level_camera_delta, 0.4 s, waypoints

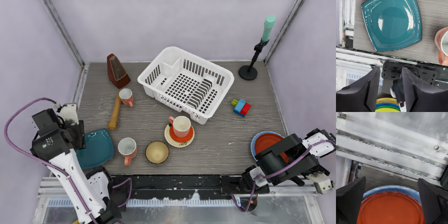R 516 889 198, 15 87 -47, -95 0 -31, 79. L -351 710 280, -16 84 52, 98 9 16, 34. Camera 966, -2 87 50, 100 2 0

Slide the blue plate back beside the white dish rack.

R512521506503500495501 L500500500500500500501
